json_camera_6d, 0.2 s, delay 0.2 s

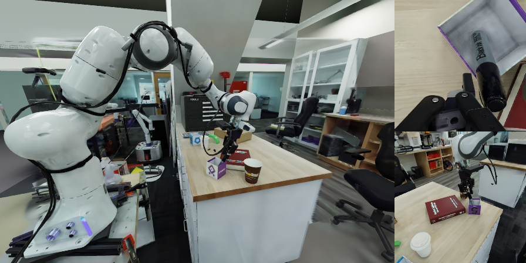R 158 130 731, -30 92 25, -11 -29 95, 47. Camera 455, -2 -96 -28
{"arm": {"position": [0.158, 0.130, 0.731], "rotation": [-0.949, -0.255, -0.184, -0.106, -0.294, 0.950], "gripper": 0.047}}

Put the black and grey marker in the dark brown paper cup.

{"arm": {"position": [0.156, 0.147, 0.733], "rotation": [-0.949, -0.255, -0.187, -0.113, -0.278, 0.954], "gripper": 0.008}}
